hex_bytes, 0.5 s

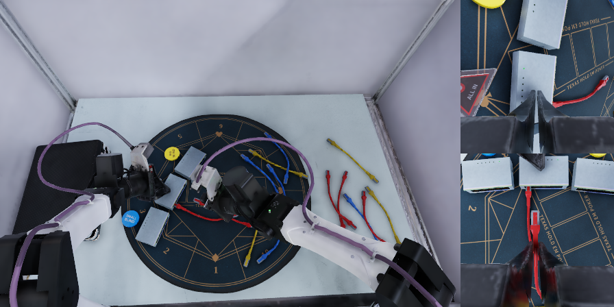R -40 726 232, -72 62 30, 40 1 92, 6. L -178 792 302, 56 65 51, 82 -50 -27, 0. Camera 837, 2 88 47, 100 -2 0

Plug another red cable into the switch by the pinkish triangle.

6F58059C08117F57FEFFF800800800800800800FFF
